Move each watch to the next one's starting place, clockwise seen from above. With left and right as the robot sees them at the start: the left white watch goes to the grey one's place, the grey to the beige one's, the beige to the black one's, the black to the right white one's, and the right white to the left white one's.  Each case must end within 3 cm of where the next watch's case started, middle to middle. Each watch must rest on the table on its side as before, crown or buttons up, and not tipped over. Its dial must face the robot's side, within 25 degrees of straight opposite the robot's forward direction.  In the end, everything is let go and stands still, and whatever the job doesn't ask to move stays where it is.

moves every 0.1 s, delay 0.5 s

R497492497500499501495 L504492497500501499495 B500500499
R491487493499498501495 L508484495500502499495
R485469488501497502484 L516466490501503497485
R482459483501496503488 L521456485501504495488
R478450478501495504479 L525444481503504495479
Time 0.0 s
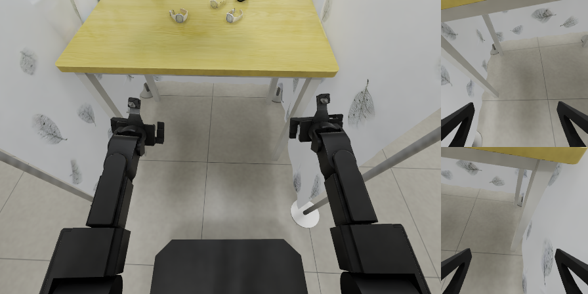C560 R571628353506552585599488500099e580607235 L437629350490553584598518501099e432606232

R476444477502495504486 L528439481503505495486
R475438478503495505477 L533436480504506493478
R474439477502495505486 L531436480504505494486
R476445479503495504481 L529442481504504494481
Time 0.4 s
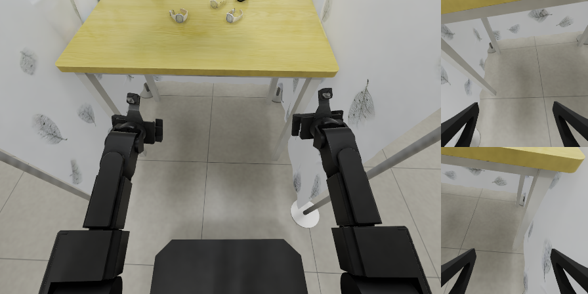C560 R569621351504554584599489502085e580607234 L440623348493556583599515498085e433606232

R475449482504495505490 L528445485505505494490
R479462487502496504490 L521456490504504496490
R483468493503497503500 L514463495505502498500
R488482497502498502500 L509478498503501499500
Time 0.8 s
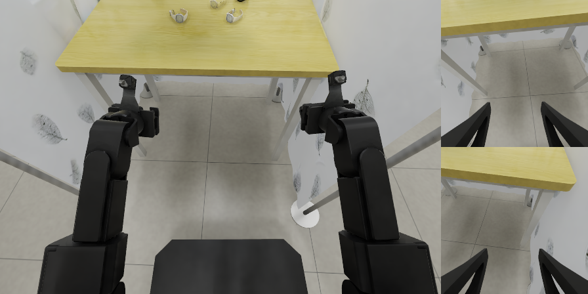C560 R562602342497556583600494508055e580607232 L450604340502557582599507493055e434607230

R491492498502498502500 L506488499
R493497499 L503492501
R494498499 L503492501
R494499499 L503492501
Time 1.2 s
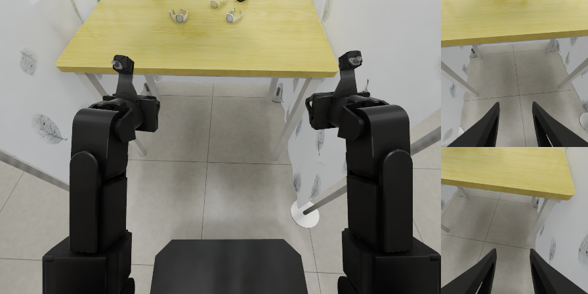C560 R556587335491556582599497512038e578607234 L458589334509557582599501488037e438607232

R494499499 L502493501
R495499499 L501496500
R496499499
R498499499
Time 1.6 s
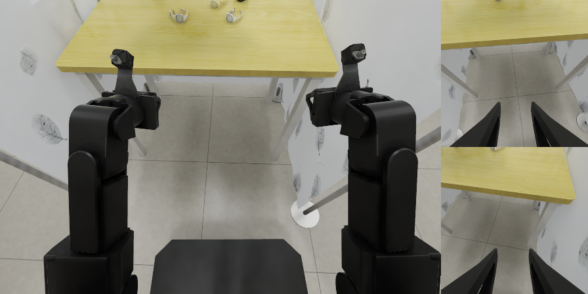C560 R555584334490555583599498513037e578607235 L460586334510556582599501487036e439608233

hold
hold
B505501499
B510503499
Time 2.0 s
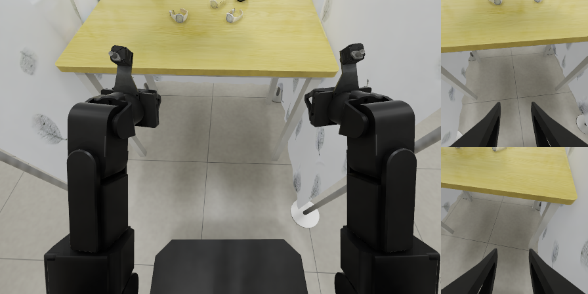C560 R554584334489555583599499514037e577607235 L460584334511555583599501487036e439607234

B514504500
B518505500
B520506500
B520507500
B520507500
B520507500
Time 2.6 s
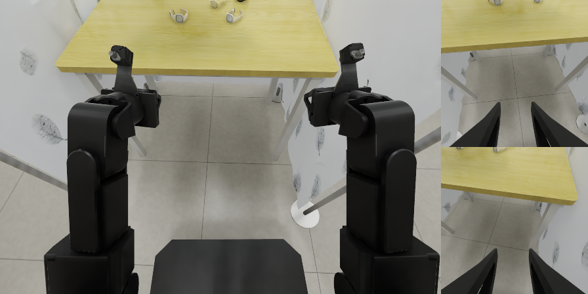C560 R554584334488554583599499514037e577607236 L460584334511555583599501487036e439607235

B520507500
B520507500
B520507500
B520507500
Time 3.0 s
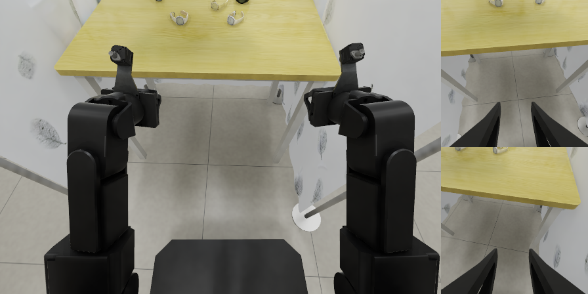C560 R551578333489554583599499514037e574602234 L458579333511555583599501487036e436602234

B519507500
B519507500
B519507500
B520507500
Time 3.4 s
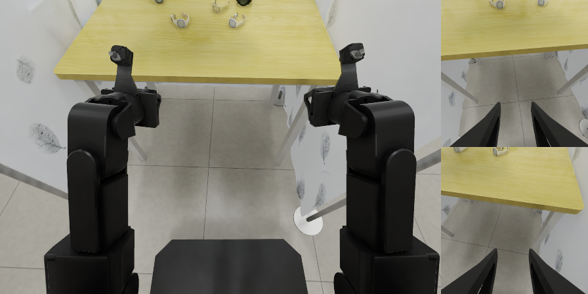C560 R551584332489554583599499514037e574607232 L458584332511555583599501486036e436608233

B520507500
B520507500
B520507500
B520507500
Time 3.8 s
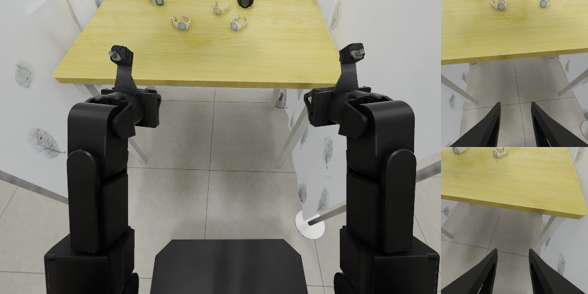C560 R555584334489554583599499514037e578607235 L462585334511555583599501486036e440608234

B520507500
B520507500
B520507500
B520507500
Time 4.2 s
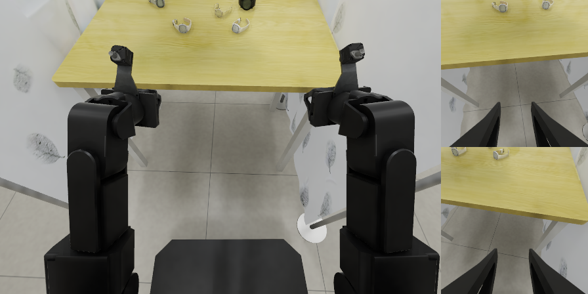C560 R549582334488554583599499515037e574606235 L456583333510555583599501488036e436606233

B520507500
B520507500
B519507500
B519507500
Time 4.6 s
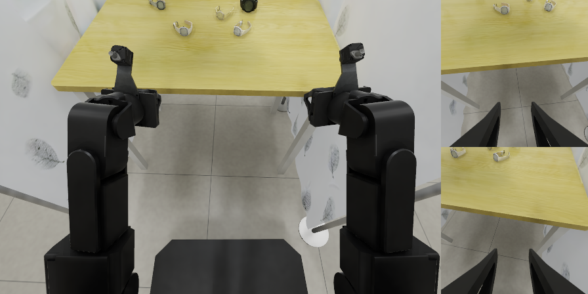C559 R553579335489554583599499514037e575603235 L459580335511555583599501486036e437603236

B519507500
B520506500
B520506500
B520507500
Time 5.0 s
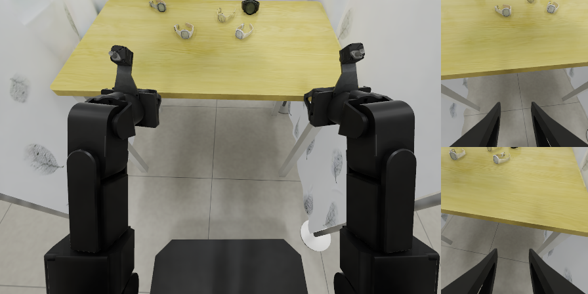C559 R551583334489554583599499514037e574607235 L458584334511555583599501486036e436607234

B520507500
B520507500
B520507500
B520507500
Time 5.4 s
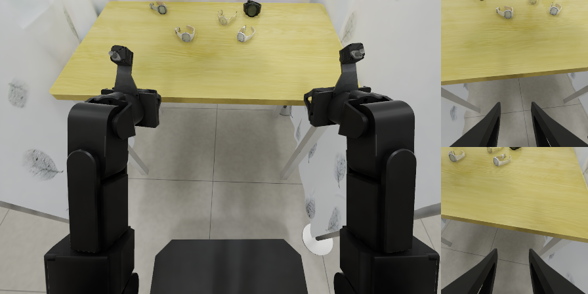C560 R554585339489554583599499513037e576609239 L461586339512555583599501486036e438609240

B520507500
B520507500
B520507500
B519507500
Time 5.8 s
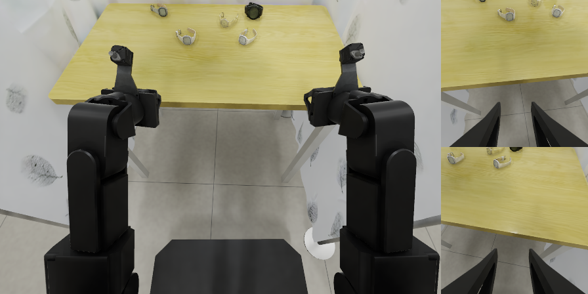C560 R549584332489554583599499514037e572607233 L456584332511555583599501486036e434607233

B519507500
B519507500
B520507500
B520507500
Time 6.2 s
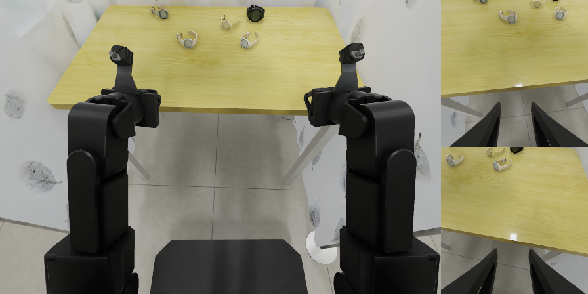C560 R551584334488554583599499515037e575608235 L458585333511555583599501487036e437608234

B520507500
B520507500
B520507500
B520507500
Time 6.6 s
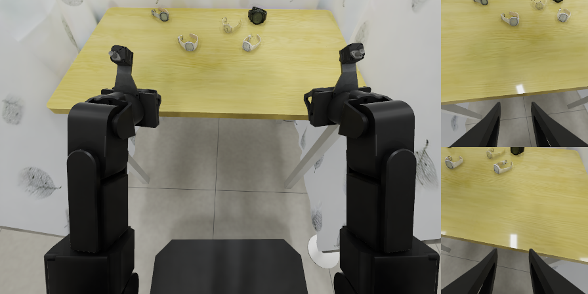C560 R554583333489554583599499514037e576607234 L460584334511555583599501486036e438607234

B520507500
B520507500
B520507500
B520507500
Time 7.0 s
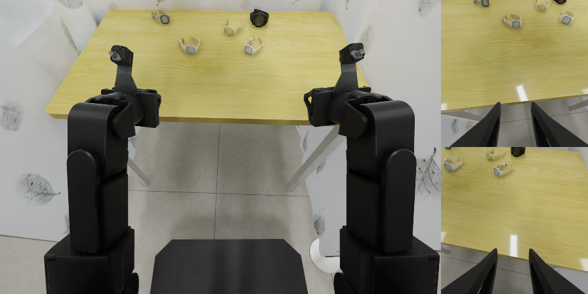C561 R553584333488554583599499515037e578607235 L460584332510555583599501488036e440608232

B519506500
B519506500
B519507500
B520507500
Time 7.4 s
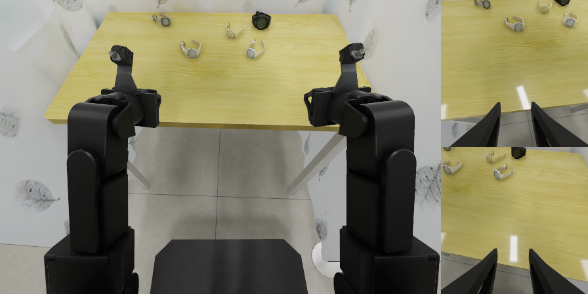C560 R553584332488554583599499514037e576608233 L460585332511555583599501487036e438608232

B520507500
B520507500
B520507500
B520507500
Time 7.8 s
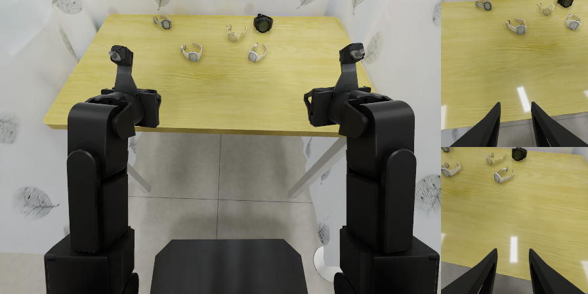C560 R552583334489554583599499514037e575607235 L458584334511555583599501487036e437607234

B520507500
B520507500
B520507500
B520507500
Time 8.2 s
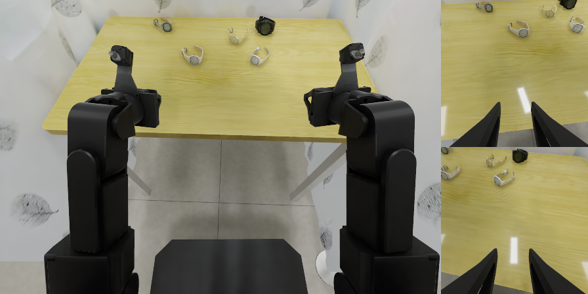C559 R552586329488554583599499514037e575610230 L458587329511555583599501487036e437610229

B520507500
B519507500
B519507500
B519507500
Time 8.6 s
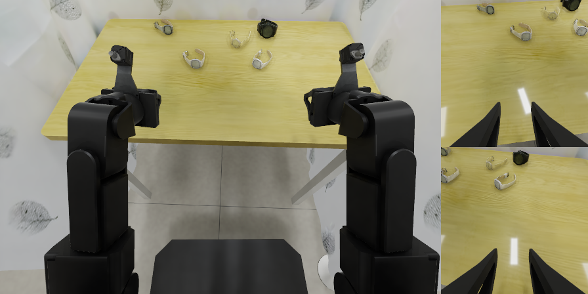C560 R554586334489554583599499514037e577610235 L460587334511555583599501486036e439610234

B520507500
B520507500
B520507500
B520507500
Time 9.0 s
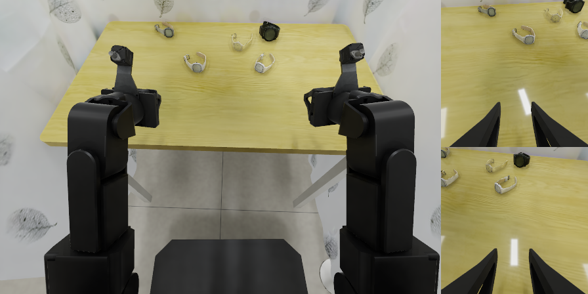C559 R553581336489554583599499514037e576604237 L459581336511555583599501486036e438605236

B520507500
B520507500
B520507500
B520507500
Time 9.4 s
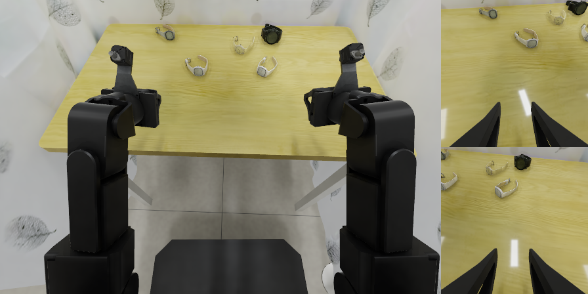C559 R556580332488554583599499515037e579603234 L462580332510555583599501487036e441604232

B515505500
B510504500
B505502500
hold
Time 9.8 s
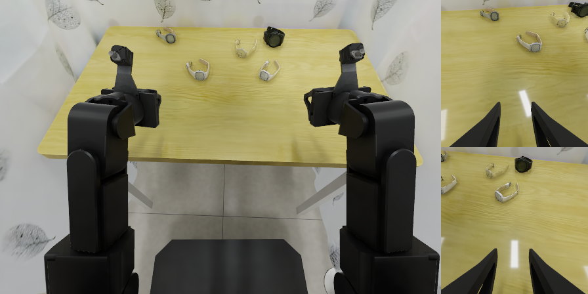C559 R554582335489554583599499514037e577606235 L460583335511555583599501486036e439606235

hold
hold
R493503507499499499500 L507504507498502500500
R486506513498498499500 L513507513496503501500
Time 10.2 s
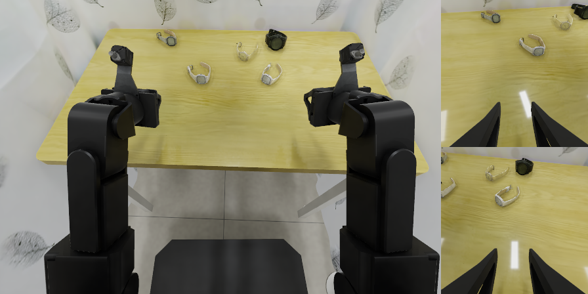C560 R554584332489554583599499514037e577607233 L461584332511555583599501486036e439608233

R471512527494494496500 L525513525489506502500
R462519537489490493500 L534520533482508503500
R458520540484484490506 L536519535478511504500
R461520538481482488506 L533519531475513505500
R470517532481481487505 L523517523474513506500e425437579
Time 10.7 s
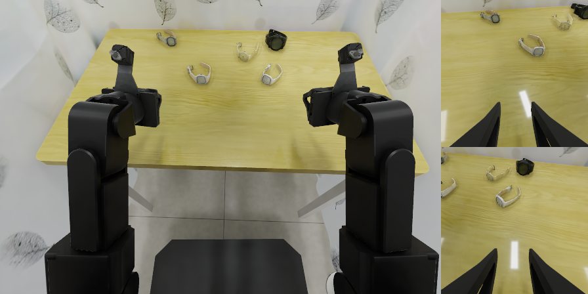C560 R553584333488554583599499515037e576607235 L462584333512555582599501485036e439607235

R477515525480481486500 L514515517474513508500
R486513518480481485500e555439568 L482515510475513519500e409388578
R491510515481481485500e573414575 L480510508474512517500e452397562
R516510514484481475500 L483504502476512513500
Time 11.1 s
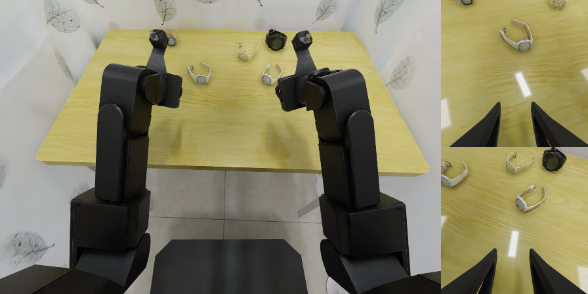C560 R538589344482568571594492532040e574603252 L474590344518575564596500473036e439600255

R514507512482483479500 L485504496476511511500
R506505504481483483500e508415547 L476501490476510511500e495421527
R513504505483483481500 L464495492477509512500
R524498507484484481500 L461492492481508511500
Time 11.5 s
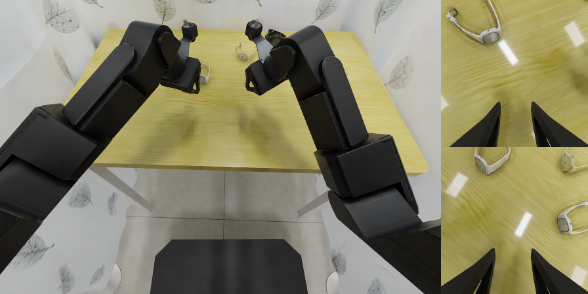C560 R522592350472586542578495563042e580587276 L481592347524593527588491454036e414570284

R523498504483486482500e479422527 L465494488481507509500
R522497502486487483500 L472497489486505507500e511451508
R518494502489487485500 L476497498493502508500
R511496501491491490500e470460510 L489499499496500504500
